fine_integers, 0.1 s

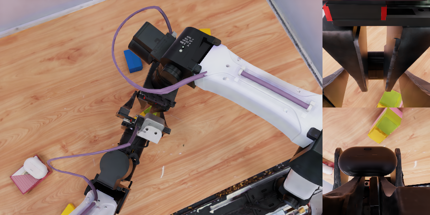R 328 -45 142, 13 24 -96, -66 -71 -27, 20. L 341 -49 128, 71 -70 1, -67 -69 -27, 68. Camera 157 -6 755, 24 -10 -96, -39 -92 0
32827,-4479,14169,-26726,10370,-562,2038,34136,-4855,12755,17225,-10001,19517,6813

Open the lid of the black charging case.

34045,-5868,15460,-26753,10449,-959,2024,34066,-4917,12753,17091,-10071,19487,5470
